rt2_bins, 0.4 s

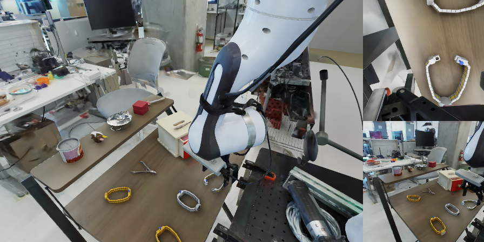R 415 -39 54, -1 1 -100, 96 -27 -1, 89. Camera 272 421 611, 43 -71 -56, -86 -52 0

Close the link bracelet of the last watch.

0 128 128 127 128 128 129 1
